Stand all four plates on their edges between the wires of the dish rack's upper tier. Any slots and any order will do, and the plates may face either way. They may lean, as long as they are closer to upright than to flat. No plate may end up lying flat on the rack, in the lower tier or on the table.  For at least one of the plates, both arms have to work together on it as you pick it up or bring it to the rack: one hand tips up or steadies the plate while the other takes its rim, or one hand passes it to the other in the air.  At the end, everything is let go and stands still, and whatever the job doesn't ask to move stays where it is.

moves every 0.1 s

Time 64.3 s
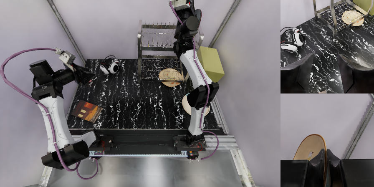C559 R564566424520444581576457451006 L435618355563521575577499436051

R494502504500499496494
R494502504500498495494
R494500503500498495494
R494500503500498496494
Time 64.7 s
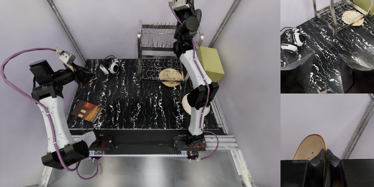C559 R564567424521444580575456451006 L435618355563521575577499436051

R494500503500498496494
R494501503500498497494
R496500502
R497500501
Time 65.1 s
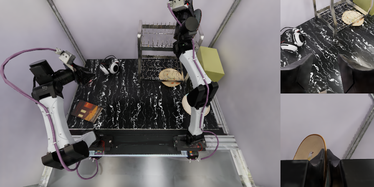C559 R563567425518444581575454452006 L435618355563521575577499436051

R499499499
hold
hold
R501499499
R501499499
R501499499
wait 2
R501499499
R501501498
R500504497
